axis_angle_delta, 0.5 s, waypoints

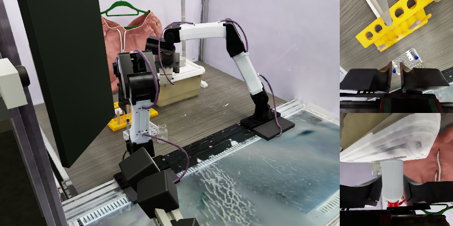R 403 -66 216, 59 -34 -73, 53 85 3, 58. L 264 212 110, 44 -23 -87, -48 -87 -1, 24. Camera -684 659 723, 71 -48 -52, -57 -82 0

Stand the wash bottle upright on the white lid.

right position: 0.8 0.2 0.7; rotation: -0.76 -0.14 0.63 3.6; gripper: 4.7
left position: 0.7 -0.1 1.4; rotation: -0.67 -0.68 -0.30 2.6; gripper: 2.4
